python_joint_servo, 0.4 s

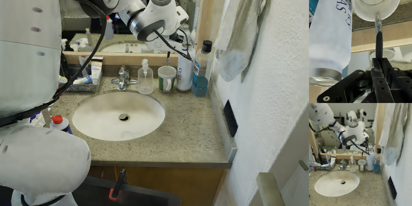R joints 0 32 -10 -100 41 168 -43, 785 -157 229, 62 -3 -78, 5 100 1, 11. Camera -206 -287 714, 75 15 -64, 21 -98 1
arm.servo_j([-0.007, 0.559, -0.177, -1.752, 0.719, 2.933, -0.753])
arm.gripper.move(0.011)

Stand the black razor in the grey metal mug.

arm.servo_j([-0.074, 0.619, -0.082, -1.762, 0.806, 3.013, -0.859])
arm.gripper.move(0.000)
